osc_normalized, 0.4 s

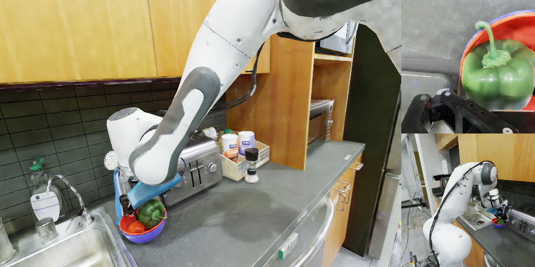R 617 219 55, 20 -16 -97, 9 99 -14, 86. Camera 106 415 438, 74 -62 -26, -66 -75 -7

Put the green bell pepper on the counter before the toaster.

[0.002, -0.001, 0.002, 0.000, 0.000, 0.000, -0.91]
